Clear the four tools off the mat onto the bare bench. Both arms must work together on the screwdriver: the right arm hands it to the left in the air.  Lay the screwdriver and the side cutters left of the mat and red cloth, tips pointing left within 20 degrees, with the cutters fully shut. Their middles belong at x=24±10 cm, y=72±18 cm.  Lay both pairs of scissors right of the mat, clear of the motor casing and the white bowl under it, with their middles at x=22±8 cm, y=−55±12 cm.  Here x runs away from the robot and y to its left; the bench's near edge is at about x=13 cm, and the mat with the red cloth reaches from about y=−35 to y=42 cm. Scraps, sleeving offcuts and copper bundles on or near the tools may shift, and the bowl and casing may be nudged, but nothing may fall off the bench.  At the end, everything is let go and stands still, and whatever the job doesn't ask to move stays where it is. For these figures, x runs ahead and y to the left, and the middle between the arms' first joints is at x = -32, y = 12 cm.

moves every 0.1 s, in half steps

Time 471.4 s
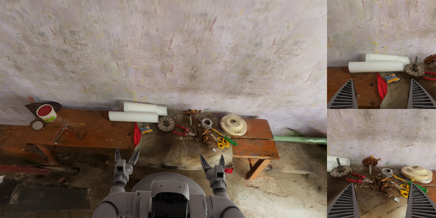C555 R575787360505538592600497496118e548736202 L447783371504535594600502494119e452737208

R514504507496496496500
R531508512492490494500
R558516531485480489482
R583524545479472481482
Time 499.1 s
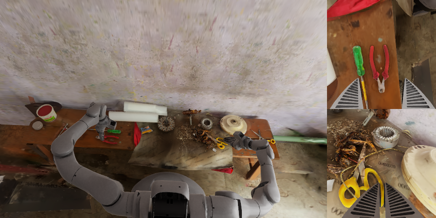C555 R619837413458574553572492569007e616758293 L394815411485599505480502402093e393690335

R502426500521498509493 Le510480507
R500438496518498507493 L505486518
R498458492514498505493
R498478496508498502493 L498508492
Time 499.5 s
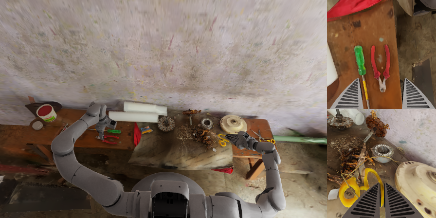C555 R619826412454565561572487568007e619756287 L394814413485599506479503402093e393688336

R498494498 L498506494
R498494502
R500494504
R500492504
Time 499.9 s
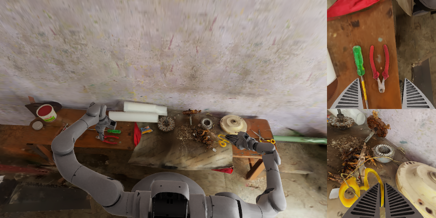C555 R619826412454565561572487568007e619756286 L394815413485599506479503402093e394688336

R500494504
R500496504
R500496502
hold
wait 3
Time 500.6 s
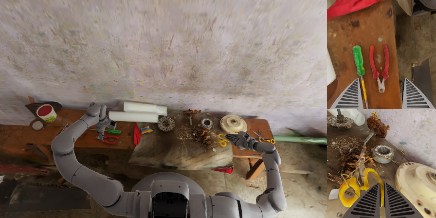C555 R619825412454565561572487568007e619756285 L394815413485599506479503402093e394688336

R504496500500508502493
R510490499500514502493
R521494487498530502493
R531488482500544504493
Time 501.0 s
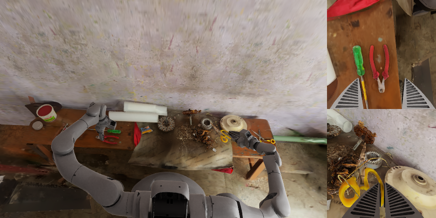C555 R624817416465560572583485554007e620755278 L394815413485599506479503402093e394688336

R530504464496548504493
R528510460496550506493
R535510456496552506493
R545512453496550506493
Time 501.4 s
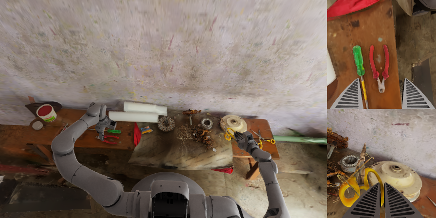C555 R633813411492558581597487519007e618757262 L394815413485599506479503402093e394688336

R559514448496548504493
R573514444496546502493
R580518437498546502493
R586518435498544502493
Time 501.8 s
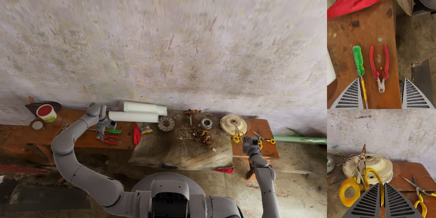C555 R650813401519558579598488485007e610763256 L394815413485599506479503402093e394688336

R580526437496544504493
R577530443494544502493
R562546456490542505493
R548560463488542507493
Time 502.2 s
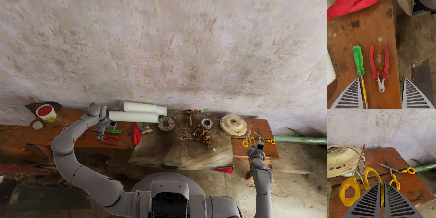C555 R665820389542562566589487456007e602770258 L394815413485599506479503402093e394688336

R529574474484538507493
R517580483485532509493
R510568491490522507494
R504558496492516504494
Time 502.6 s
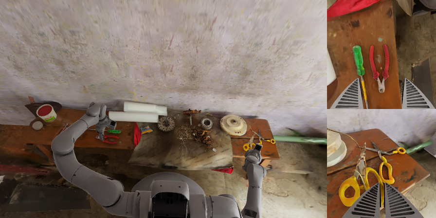C555 R669835385551570550579486440007e594777269 L394815413485599506479503402093e394688336

R504538498496508502494e477512525
R502520502
R498512498500500500514
R502504498500502500514
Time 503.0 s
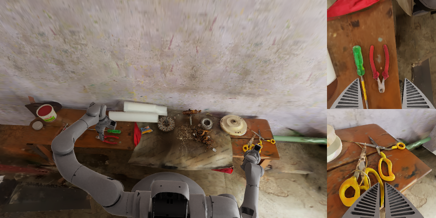C555 R669839385552570549577486438013e592778272 L394815413485599506479503402093e394688336

R500504498498500500512
hold
R500506498
R498506498
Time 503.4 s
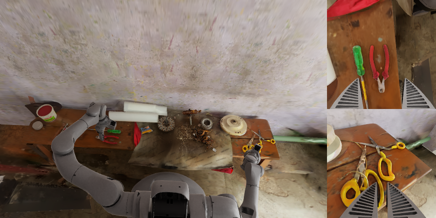C555 R670839385552571548577486438019e592778272 L394815413485599506479503402093e394688336

R498504498
R496488496
R494474494
R492450492504496498519
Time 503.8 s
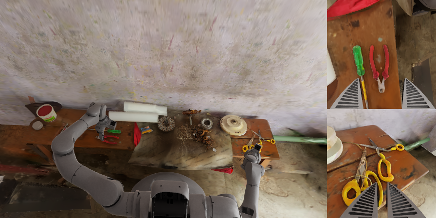C555 R669835385552570549577486438023e592778271 L394815413485599506479503402093e394688336

R487434491506492498519
R490430493512484495540
R496428500516476493540
R502446496514480493540
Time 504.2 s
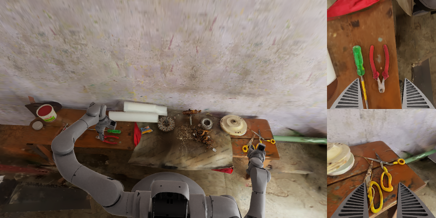C555 R668820385547563561584489447075e596775261 L394815413485599506479503402093e394688336

R504462496510486493526
R502482496504492496513
R502492496
R502496500
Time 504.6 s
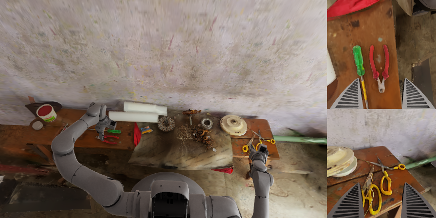C555 R668817385545561565586488451093e598772256 L394815413485599506479503402093e394688336

R502496500
R504496500
R504496500
hold
hold
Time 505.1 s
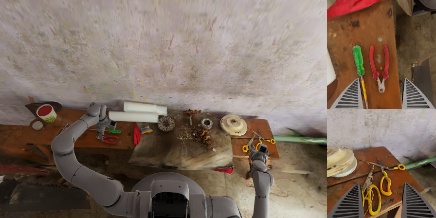C555 R668817384546561565586488451093e598772256 L394815413485599506479503402093e394688336

hold
hold
hold
hold
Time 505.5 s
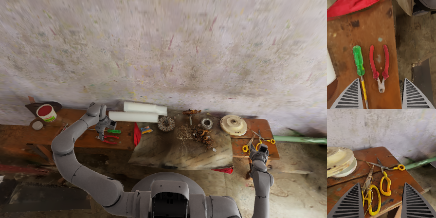C555 R668817384546561565586488451093e598772256 L394815413485599506479503402093e394688336

hold
hold
hold
hold
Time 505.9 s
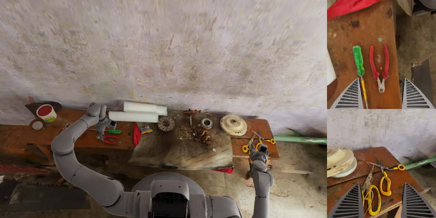C555 R668817384546561565586488451093e598772256 L394815413485599506479503402093e394688336

hold
hold
hold
hold
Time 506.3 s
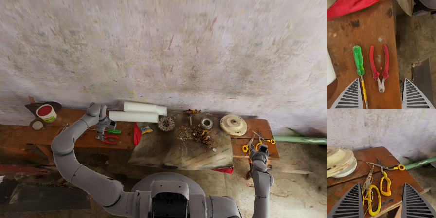C555 R668817384546561565586488451093e598772256 L394815413485599506479503402093e394688336

done
